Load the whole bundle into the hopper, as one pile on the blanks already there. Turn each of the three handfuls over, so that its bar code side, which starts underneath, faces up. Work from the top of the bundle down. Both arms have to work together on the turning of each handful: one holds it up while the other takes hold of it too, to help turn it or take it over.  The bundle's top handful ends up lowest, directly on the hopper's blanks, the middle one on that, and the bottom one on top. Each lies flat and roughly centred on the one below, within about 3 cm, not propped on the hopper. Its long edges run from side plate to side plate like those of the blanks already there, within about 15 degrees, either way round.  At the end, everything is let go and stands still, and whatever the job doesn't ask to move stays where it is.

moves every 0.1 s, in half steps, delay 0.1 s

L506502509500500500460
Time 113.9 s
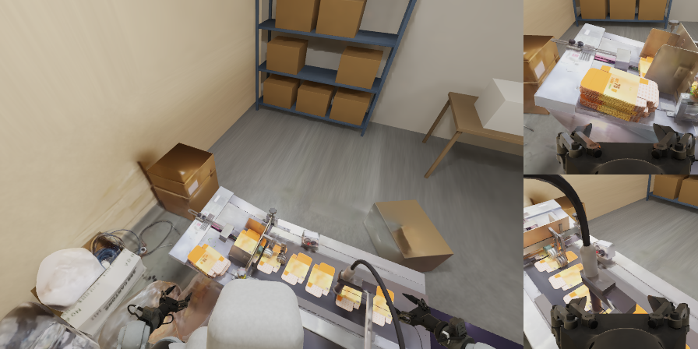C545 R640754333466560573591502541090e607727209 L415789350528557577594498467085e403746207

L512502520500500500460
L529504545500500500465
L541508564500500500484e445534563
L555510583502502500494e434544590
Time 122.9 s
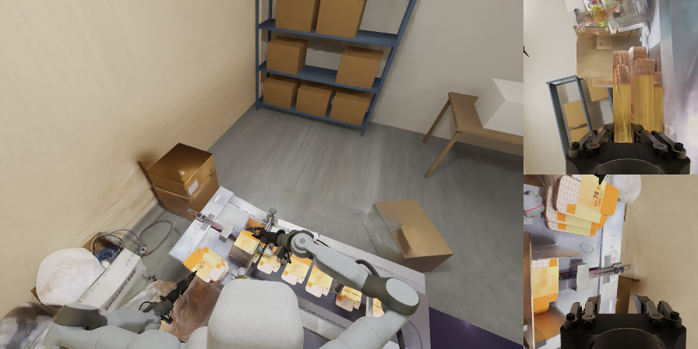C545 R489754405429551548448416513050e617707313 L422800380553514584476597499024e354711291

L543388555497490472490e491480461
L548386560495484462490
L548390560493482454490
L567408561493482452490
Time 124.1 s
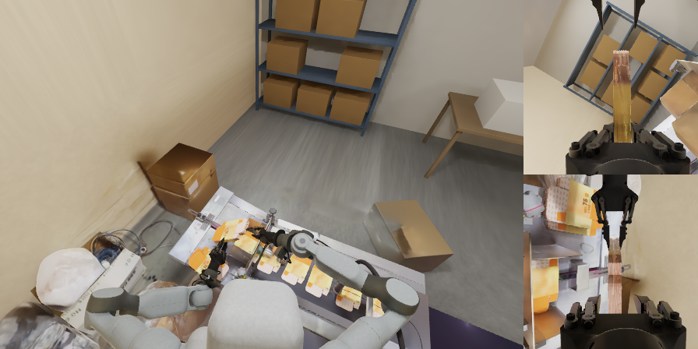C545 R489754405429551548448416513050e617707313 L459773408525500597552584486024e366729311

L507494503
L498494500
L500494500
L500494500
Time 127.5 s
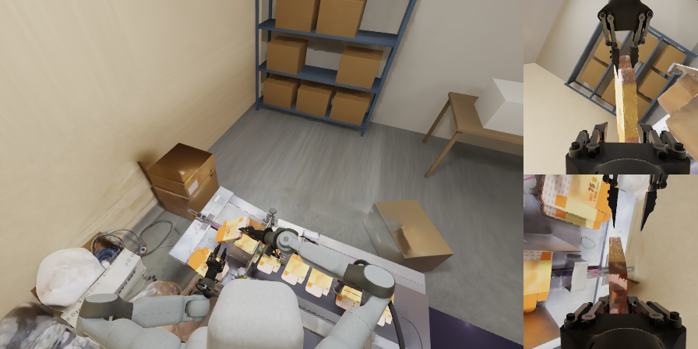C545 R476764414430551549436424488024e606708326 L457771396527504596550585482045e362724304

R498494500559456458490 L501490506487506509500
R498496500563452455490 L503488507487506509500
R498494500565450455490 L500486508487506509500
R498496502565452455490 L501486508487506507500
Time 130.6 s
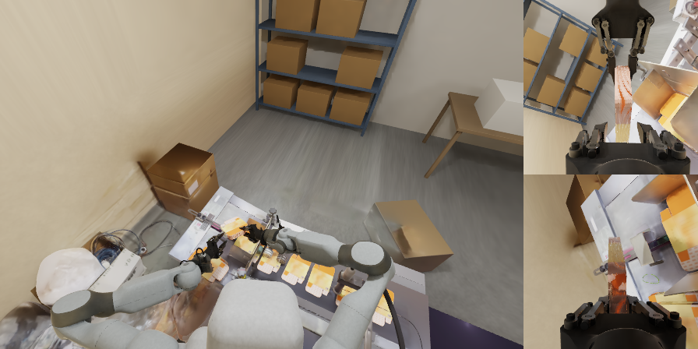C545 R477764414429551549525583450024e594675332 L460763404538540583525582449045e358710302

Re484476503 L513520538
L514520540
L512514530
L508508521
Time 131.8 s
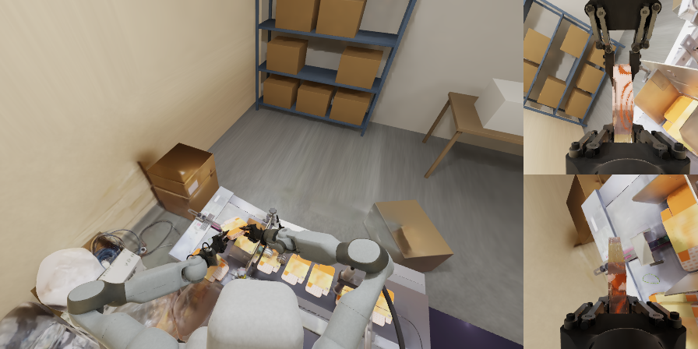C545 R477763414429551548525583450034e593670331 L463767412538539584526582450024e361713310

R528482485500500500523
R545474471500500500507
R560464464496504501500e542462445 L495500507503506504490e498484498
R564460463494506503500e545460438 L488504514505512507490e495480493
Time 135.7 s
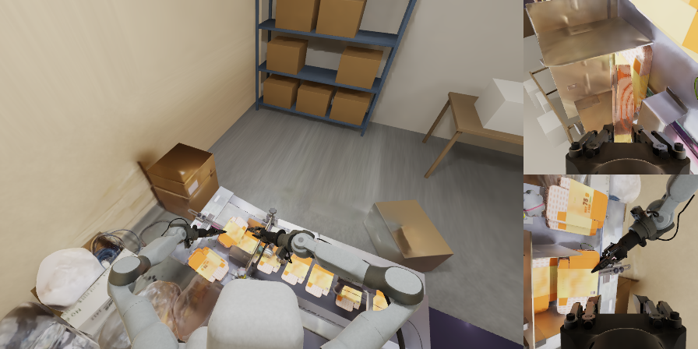C545 R489754405428551548448415512049e615688315 L455804433580549534442577525024e379719332

L550530476
L552528474499502496490
L548526475
L543526478
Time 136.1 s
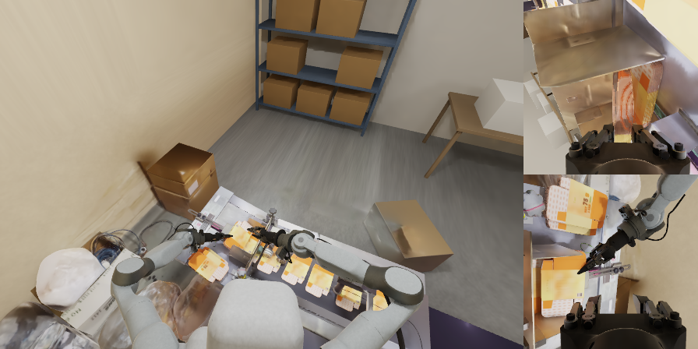C545 R489754405428551548448415512049e615688315 L464809429581548533443579525024e381722333

L541524478
L539520480499500496490
L535518481
L522516486496500501521
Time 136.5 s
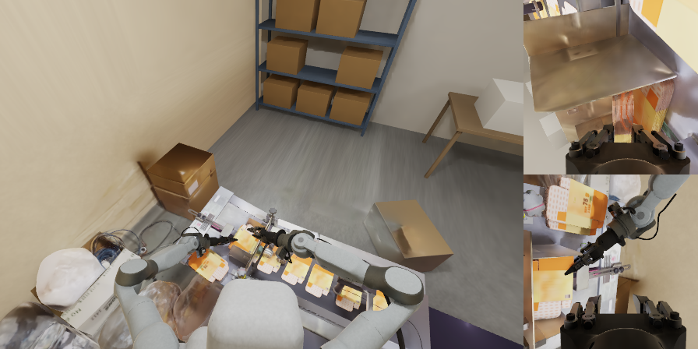C545 R489754405428551548448415512049e615688315 L471813426582547533444579524024e382724333

L511510492495498505521
L493510497487490515519
L482510499478484525506
L478508500475482529500
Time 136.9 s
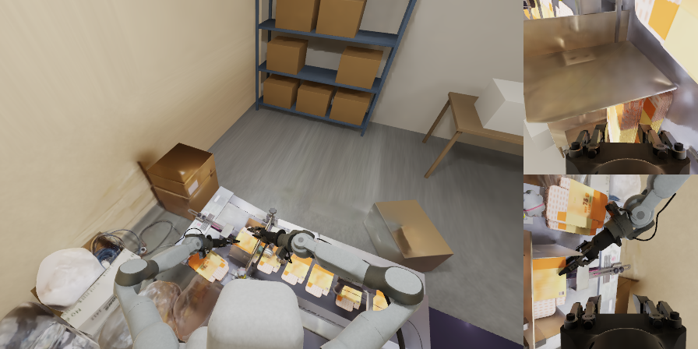C545 R489754405428551548448415512049e615688315 L468817426571562534432573509044e381721334

L480506500473482532500
L476498492475484529500
L476486492480486524500
L473466485490490514500
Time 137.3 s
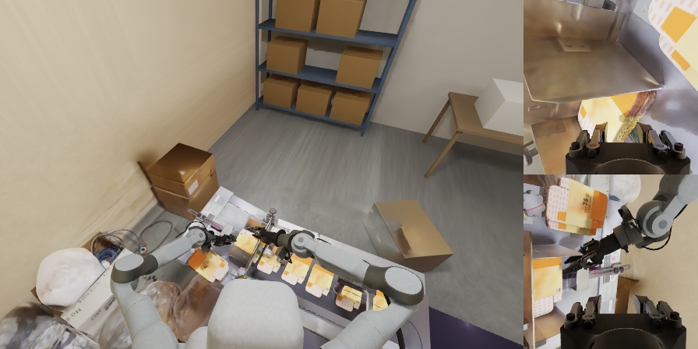C545 R489754405428551548448415512049e615688315 L463815425554578530420559489044e378715333

L467448478497494505500
L456454460504492497500
L457464445507492493500
L452484418512490486500
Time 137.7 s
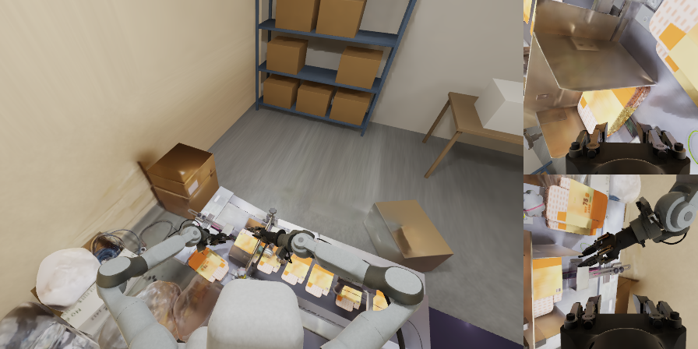C545 R489754405428551548448415512049e615688315 L455807420554577535422561486044e370711323

L447492404518486478500e421510373
L437502384517482474500e426508355
L439500381519480472500
L439494385521480472500
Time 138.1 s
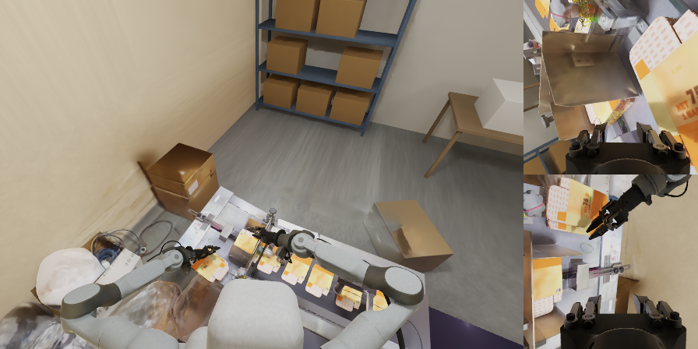C545 R489754405428551548448415512049e615688315 L442803402560558555437577488044e357710300

L439500383521482472500
L436504386521480472500
L434508386519480474500
L439530406517480474500
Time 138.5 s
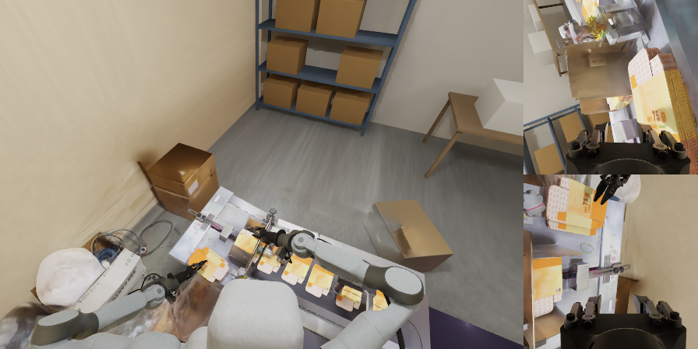C545 R489754405428551548448415512049e615688315 L428799382561533572457590496044e353708285

L445550427517480474500
L459574457513484481500
L469586475510488486500
L482564493507494493500e518568521
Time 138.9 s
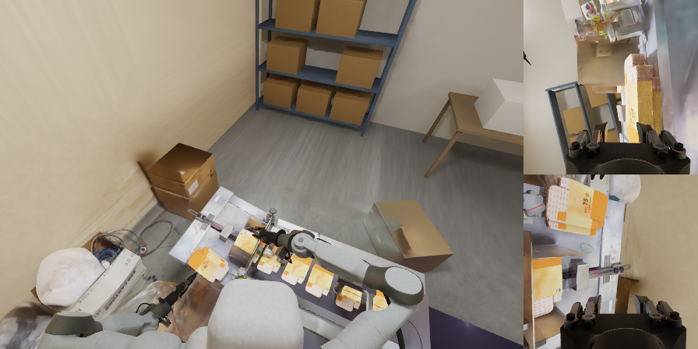C545 R489754405428551548448415512049e615688315 L420810373555511583474597504044e355715289

L489548494e510542500
L487522498
L499510496
L501506496
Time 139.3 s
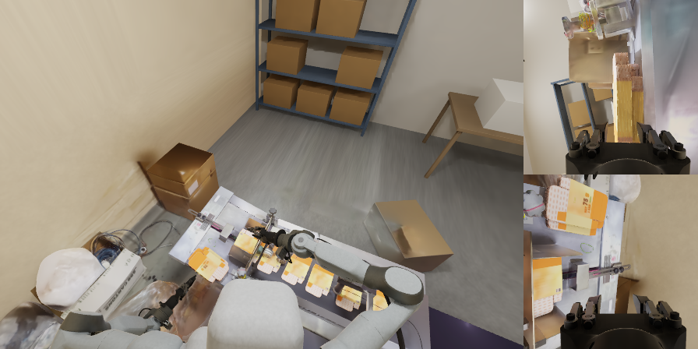C545 R489754405428551548448415512049e615688315 L419814373554511583474596504044e356721291

L501506496
L501506496
L501506496
L501504496
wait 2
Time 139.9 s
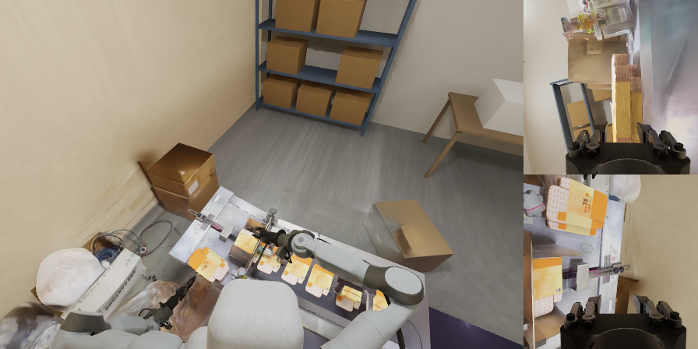C545 R489754405428551548448415512049e615688315 L419815373554512583473596504044e356722291

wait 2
L503500504
L506502509
L514502522
L520502533
L524500538
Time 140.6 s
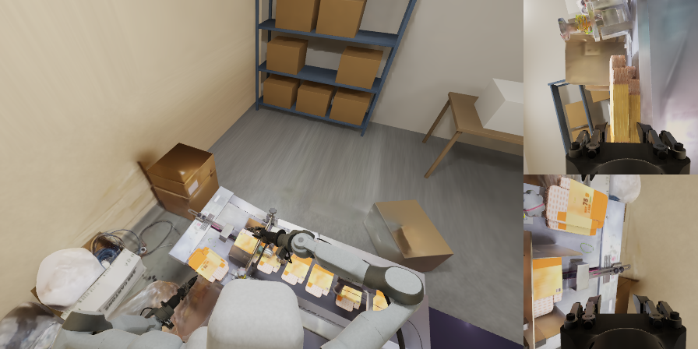C545 R489754405428551548448415512049e615688315 L422816377555512583473596503044e357723293

L521500537
L515498528
L508498521
L502500512500500500460
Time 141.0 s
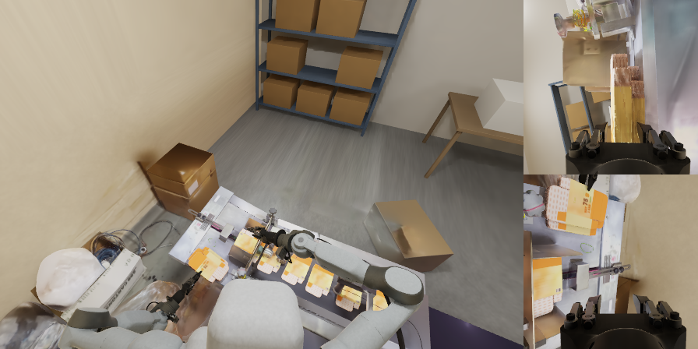C545 R489754405428551548448415512049e615688315 L425816381555512583473596503044e358725295

L501498506500500500460
L499498504500500500467
L499498504500500500476
L499498504500500500475
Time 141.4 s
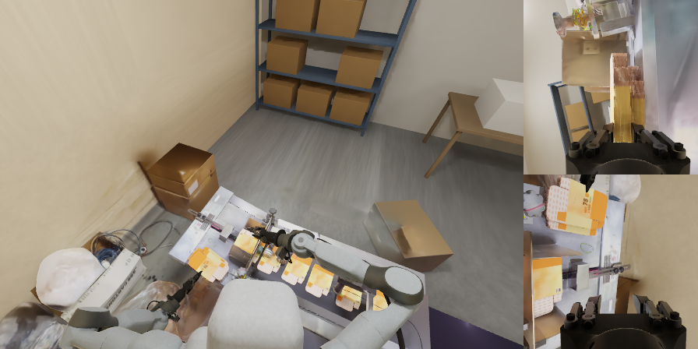C545 R489754405428551548448415512049e615688315 L425816381555512583474596503025e358725295

L498498502500500500475
L500486502
L502474502
L509442504501498496490
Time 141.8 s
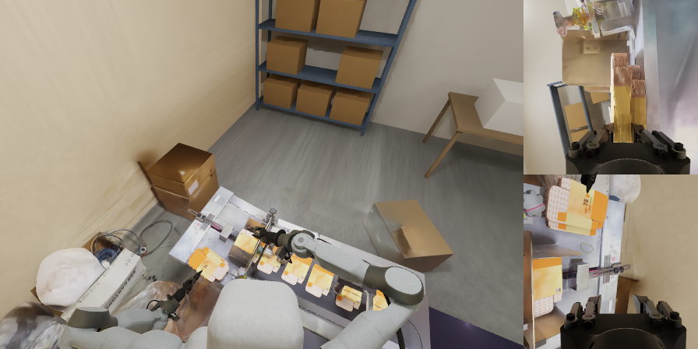C545 R489754405428551548448415512049e615688315 L425813381555513583473596502024e357721293

L518416509501498494490
L528386519499494482490
L533372526497490472490e482454457
L540370527493486463490e487464462
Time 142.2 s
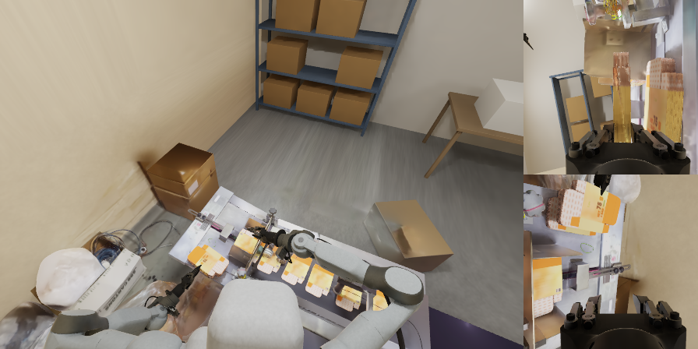C545 R489754405428551548448415512049e615688315 L427796385551510585483598499024e354715289

L540374527492482457490
L557394532491482453490
L569412542491484453490
L587442553491484453490
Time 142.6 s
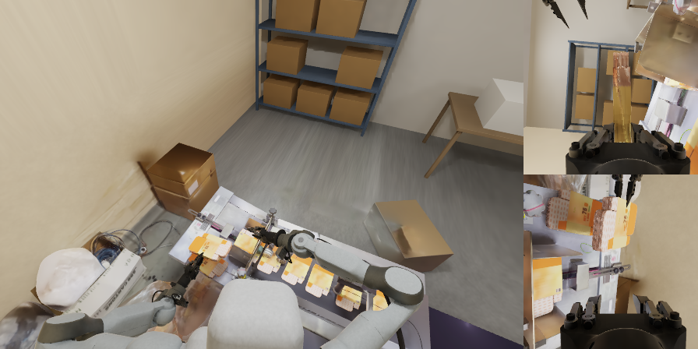C545 R489754405428551548448415512049e615688315 L437776393539503592519598489024e355716290

L597464563491482455490
L603480562492484457490
L595482559494486460490e556604557
L566488546497488472490e548582536
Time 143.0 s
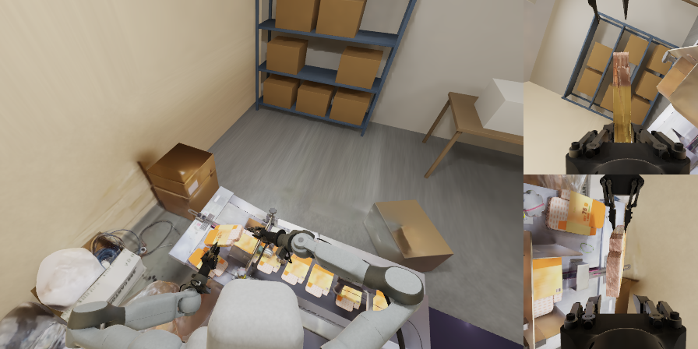C545 R489754405428551548448415512049e615688315 L456774405528500596547587486024e362730300

L541494533496490480490
L516494519500496490490
L507492507
L498496502
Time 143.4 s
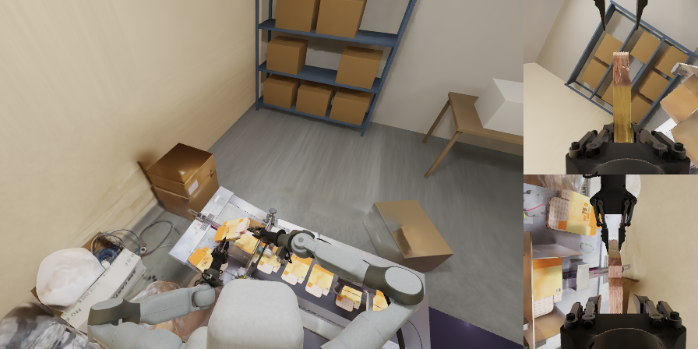C545 R489754405428551548448415512049e615688315 L460774408526500597553584486024e367737303

L498494500
L500494500
L500494500
L500496500
hold
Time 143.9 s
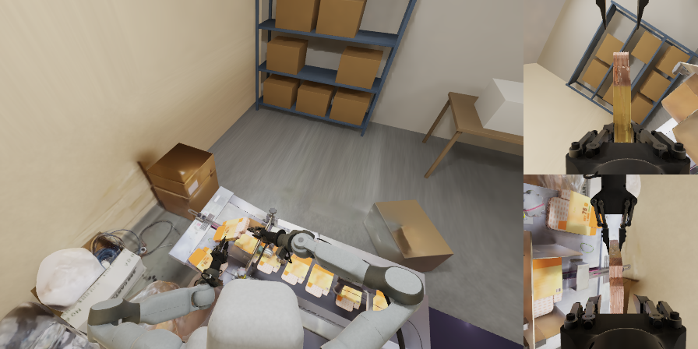C545 R489754405428551548448415512049e614688316 L460773408526499597553584487024e367737303

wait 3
R491506506
R483510509
R465524521500502498500
R453534529
R440538530500502498500
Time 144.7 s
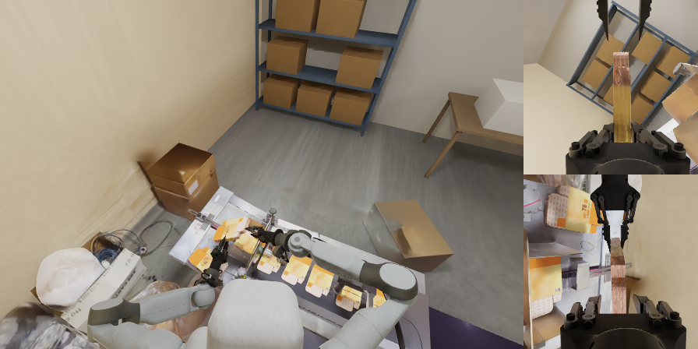C545 R484758408430551549448416513049e610689321 L460773408526499597553584487024e367737303

R440540530
R451528520
R468520514502500500500
R483508509502502500460
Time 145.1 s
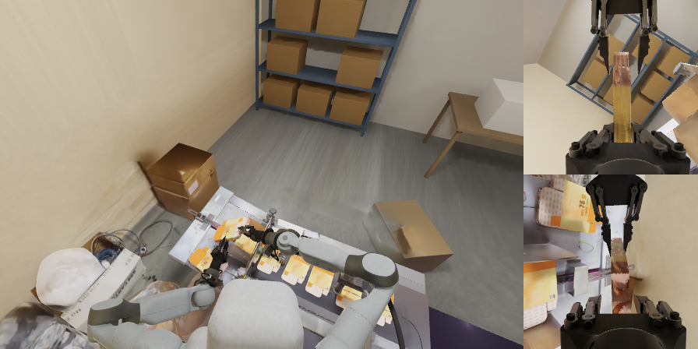C545 R476764413431552550447416514049e603691329 L460773408526499597553584487024e367737303

R492502501500500500460
R496498501500500500461
R500500502500500500477
R500500500500500500477
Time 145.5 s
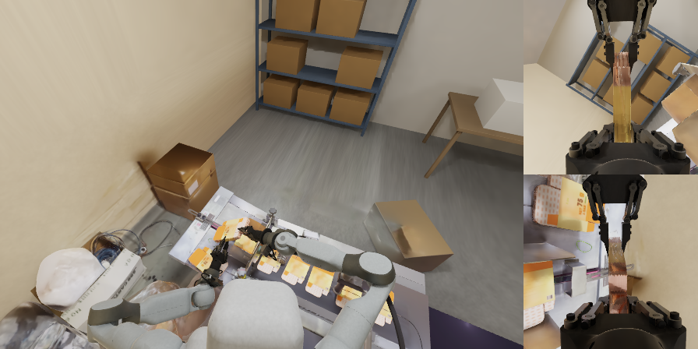C545 R475764413430552550447416513024e602692330 L460773408526499597553584487024e367737303

R500500502500500500477
L500498498500498500522
L499498494500498500522
L492502471500500500520
L488510447498502502506
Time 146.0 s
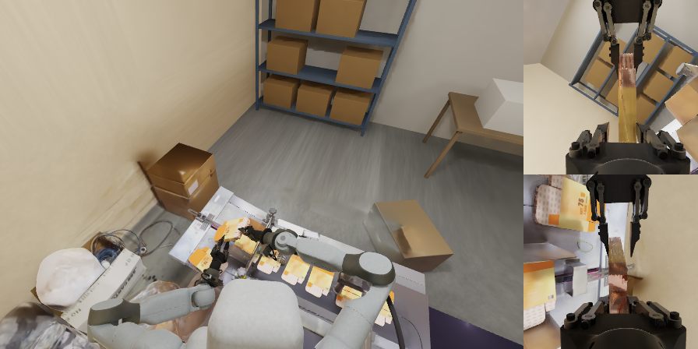C545 R475764413431552550447416514024e602692330 L458771405525497597553584489045e365736301

R498498500506498497490 L486512438
R500498500509494494490 L490510439494502501500
R498496498522482486490 L497506462489504504500
R496494501534472477490 L501502484487504507500
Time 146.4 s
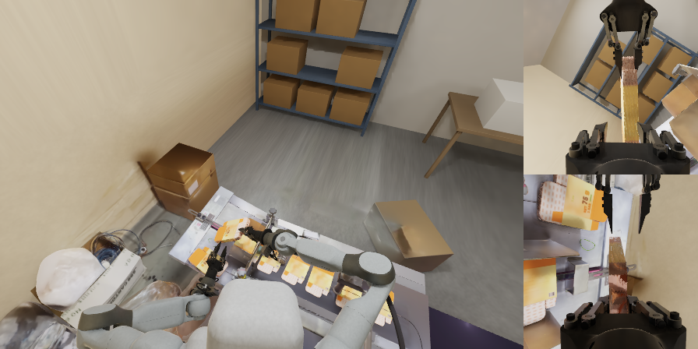C545 R475765413430552550440420500024e601690330 L456772396527502596551585485045e362732297

R498494502551462466490 L504490499489506508500
R500494502561454458490 L505490505487506509500
R500494502565452455490 L501488508487506509500
R501494504565452455490 L503486507487506509500
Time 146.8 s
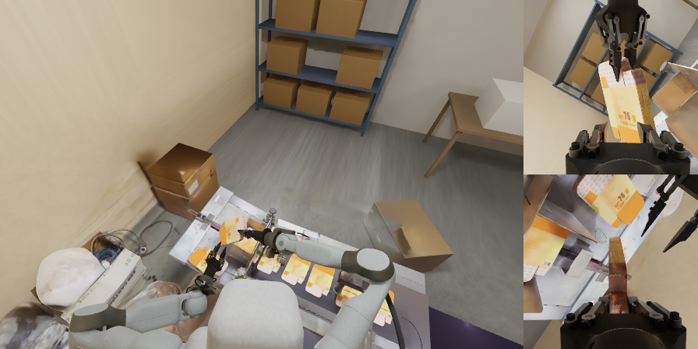C545 R476765413429551549429452449024e598683331 L457769397530511595545586475045e359726296

R498494502565452455490 L501488508485506509500
R498494502565452455490 L503486507487506509500
R498494502565452455490 L503486507487506509500
R500494502567452455490 L503488507485506509500
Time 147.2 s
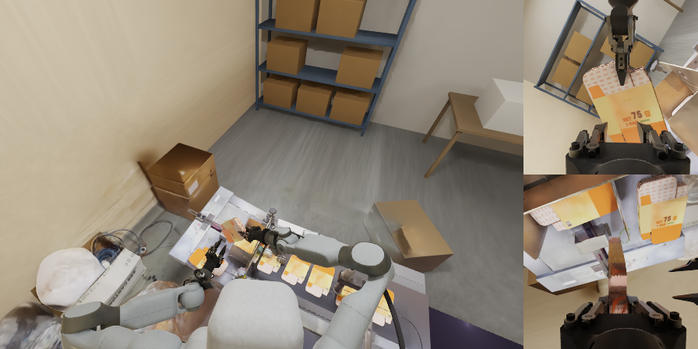C545 R476765413429551548443499418024e593675332 L458767399533521592539586467045e358722296

R500494502567452455490 L501486508487506509500
R500496502567452455490 L501486508487506509500
R499496504567452455490 L501490508487506509500
R499494504567454455490 L501486508487506509500
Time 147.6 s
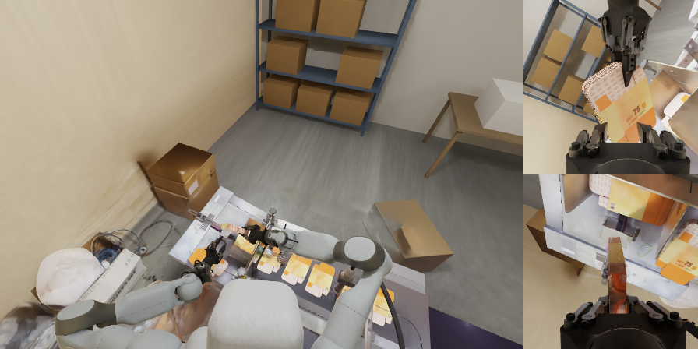C545 R476765414429551548488559420024e585666333 L458764401536532588531584456045e357717296

R498494502561458458490 L501490508487504509500
R498494500556460461490 L501488508489504508500
R498496498539470472490 L503494504493504505500
R498496500525480483490 L500496502494502503500
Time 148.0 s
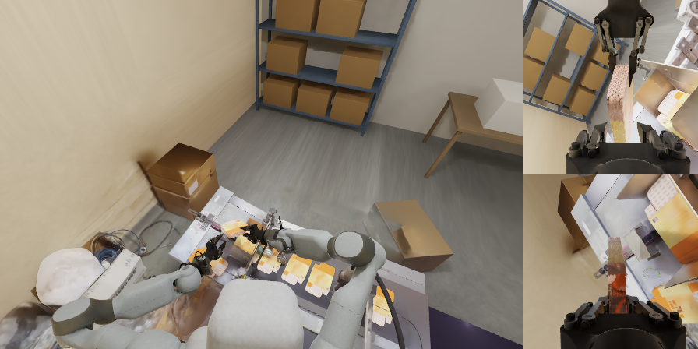C545 R476765414429552548522581445024e579660334 L459761402537539585526583451045e356715297

R498496502513490493490 L498504500
R501496504 L498504500
R501496504 L498508498
R500496502 L498508498
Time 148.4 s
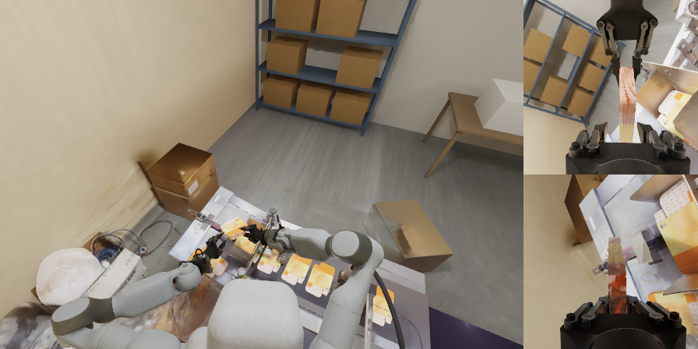C545 R477765414429551548525582449024e577658334 L459761403537539584526583450045e356715297

R498496502 L498508498
R498496502 L498506498
L498504498
hold
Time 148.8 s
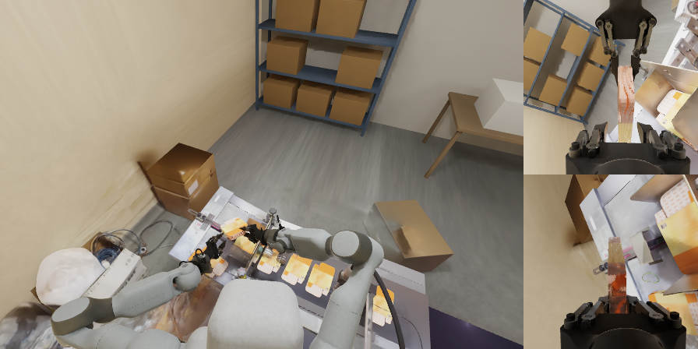C545 R476764414429551548525582449024e577658334 L458761402537540584526582449045e357715298

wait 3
L503504506
L506506511
L513512524
L515518534500502500500
L515520538
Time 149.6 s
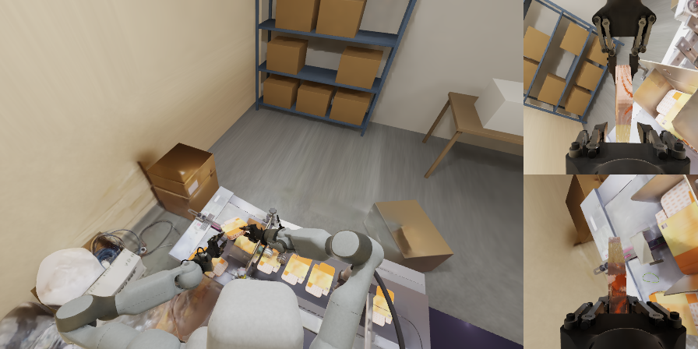C545 R476764414429551548525583449024e577658334 L461765407537541583525582449045e359718301

L516520540
L514514530502502500500
L510510520
L502504510500500500460
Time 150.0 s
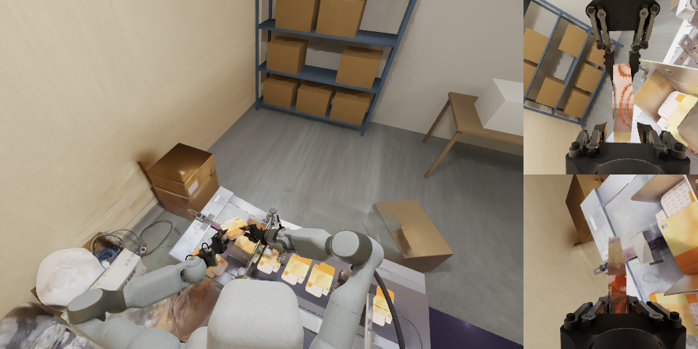C545 R476764414429551548525583449024e577658334 L462767412538540583525582449045e361720305

L505500503500502500460
L502498502500502500465
L502498500500500500477
L502498500500500500477
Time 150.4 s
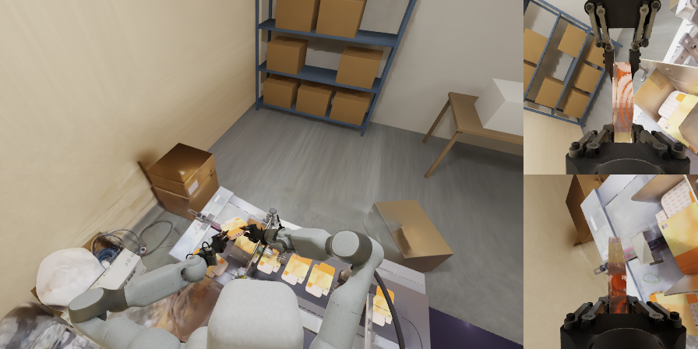C545 R476764414429551548525583449024e578658334 L463767413538540583525582449024e361721306

L500498500500500500477
R504498497500500500527
R507496495500500500527
R525482483500500498523
R545476469498502498507 L500496502
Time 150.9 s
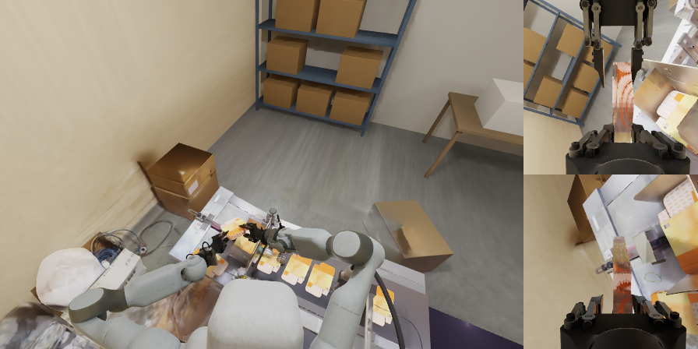C545 R477762413428550548525583450048e580657331 L463768412538541583525582448024e361720306

R562468464496504501500e561476448 L495498507505506503490
R567466459493506503500e566478441 L488500514507512507490
R552474472476518515500 L471508528513522516490
R533484483462528524500 L460508538518532521490
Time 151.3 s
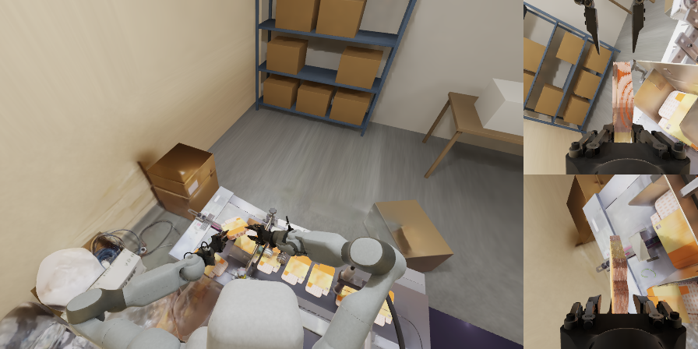C545 R488755406429551549514578439049e590654323 L462768415547538580511587452024e360718304

R517496491446538535500 L446514547519536525490
R507500495433548545500 L441516552522538528490
R503506495428552548500 L441518554522540528490
R501508494426552549500 L441518554522540528490
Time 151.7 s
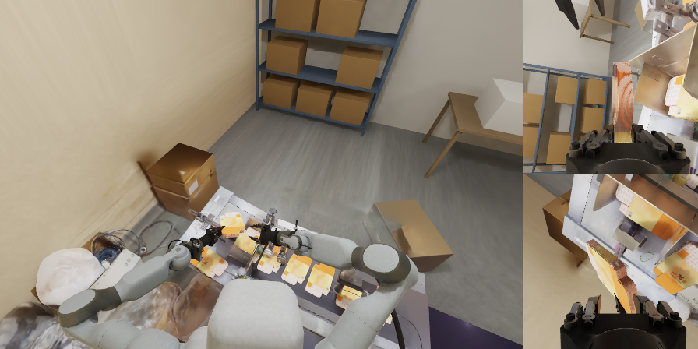C545 R490753406430552549474546415049e597657320 L454770422562536570485593465024e359715303

R499506492424552551500 L449526552522540528490
R499504494424552551500 L460534546522540528490
R501506494424552551500 L474550535522540528490
R501504494426552551500 L483558530521542526490
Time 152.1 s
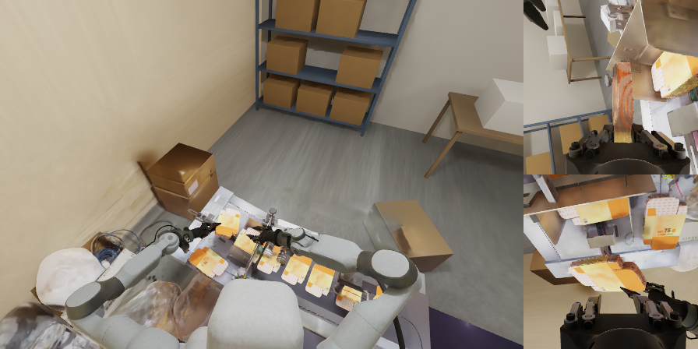C545 R489753405430552548436482425049e604666319 L448777430574540554458590491024e362717310

R501506496426552551500 L492564524521542526490
R499506494426552551500 L493564526521538526490
R501506494428550548500 L494554522516532521490
R499506492432546548500 L494542520513526516490
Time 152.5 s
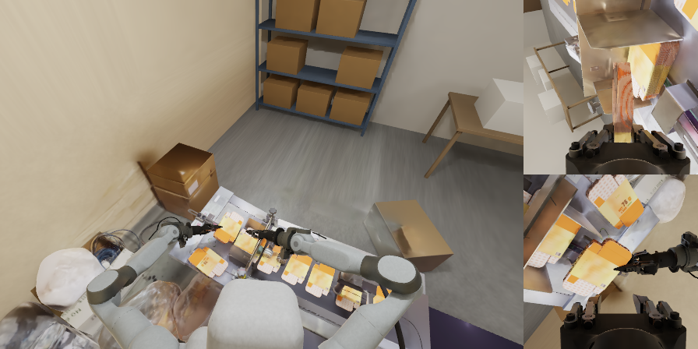C545 R489753406429552548432430476049e608673318 L449790432580548537443580519024e370720321

R499504494448536536500 L493522516508514509490
R499506494460526526500 L492512512503504506490
R499504494478514514500 L497502505
R499504496493506505500e507516497
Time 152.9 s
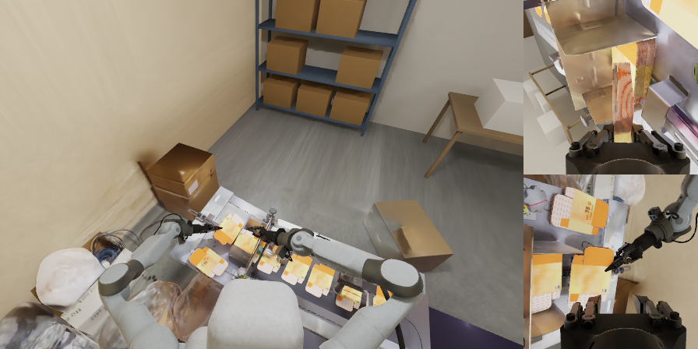C545 R489753405429552547447416511049e611678317 L448793434580551533441577525024e374720326

R499506496e506514499 L502496502e501486508
R499506494 L502496502e501486508
R501506496 L502496502
R499504496 L502498502
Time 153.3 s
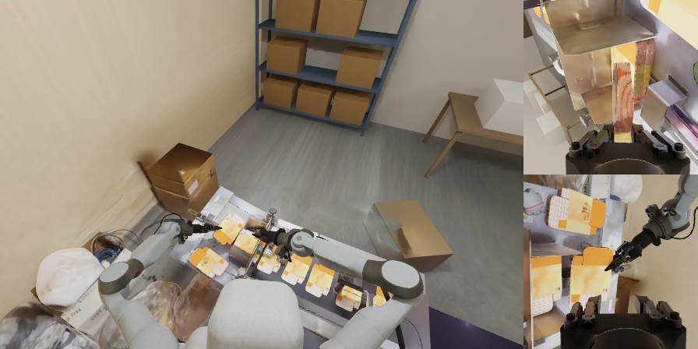C545 R489753405429552548447416512049e611679317 L448793434580550534441576525024e374719327

R499504496
R499504496
hold
hold
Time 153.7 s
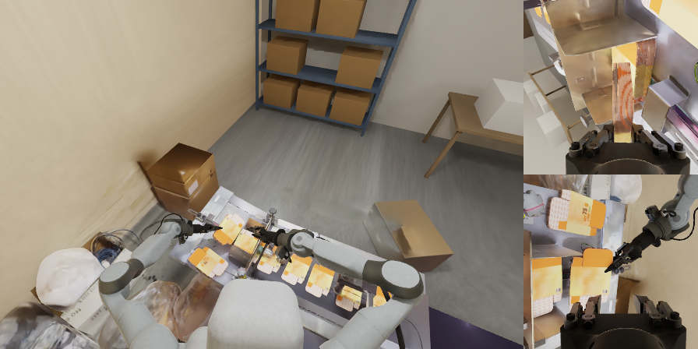C545 R489753405429552547447416512049e611679317 L448793434580550533441577525024e374719327

hold
hold
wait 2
L504500499
L508502499
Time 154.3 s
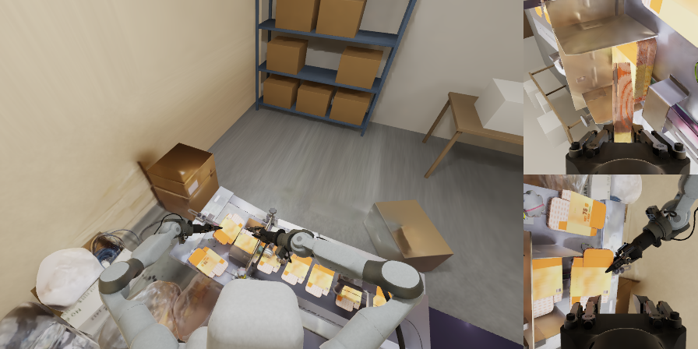C545 R489753405429552547447416512049e611679317 L448793434580550534441577525024e374719327

L516508497500500498490
L526512495
L531520494499502496490e513500514
L531520494e513498516
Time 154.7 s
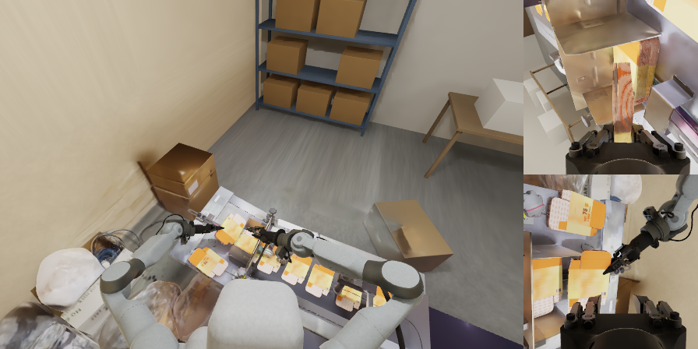C545 R489753405429552547447416512049e611679317 L452795434581548534443578526024e375720328

L531526492498502498490
L531526490497500496490
L537534483495500493490
L543540478494500491490
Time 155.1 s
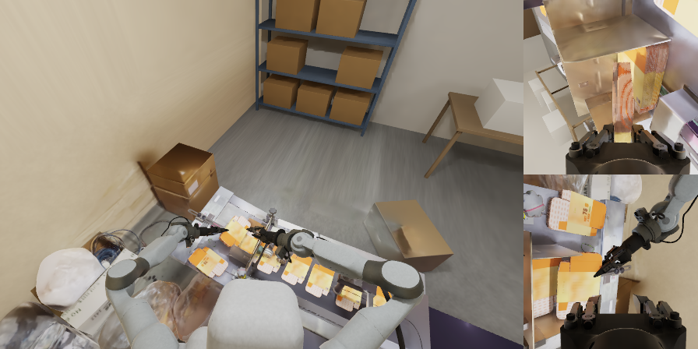C545 R489753405429552547447416512049e611679317 L459799432582546533445580524024e378722330

L543538478497500493490
L537534481497500493490
L535528481497500494490
L533526481
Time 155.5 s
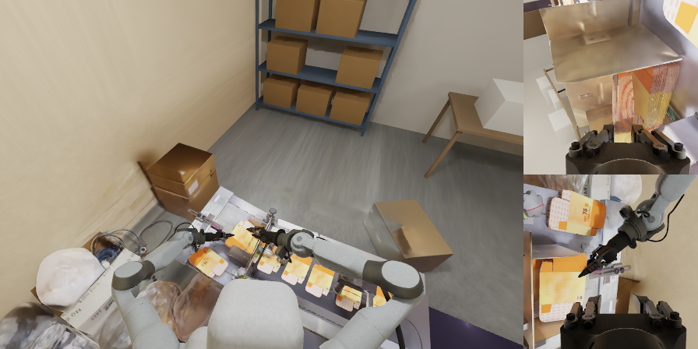C545 R489753405429552547447416512049e611679317 L467806429585543532449583523024e380726331

L524518485
L522512486
L509506492496500501521
L501504496494498503521
